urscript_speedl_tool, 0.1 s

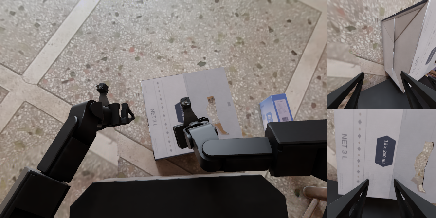R 107 756 114, -7 97 25, 95 -1 30, 57. L -115 797 157, 46 89 6, 88 -46 12, 84. Camera 950, 3 97 24, 100 -4 0

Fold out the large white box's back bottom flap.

speedl(in_tool([0.002, 0.004, -0.004, 0.00, 0.00, 0.00]), a=5) # right
rq_move(111) # right
speedl(in_tool([-0.004, -0.008, -0.004, 0.04, 0.03, 0.03]), a=5) # left
rq_move(41) # left
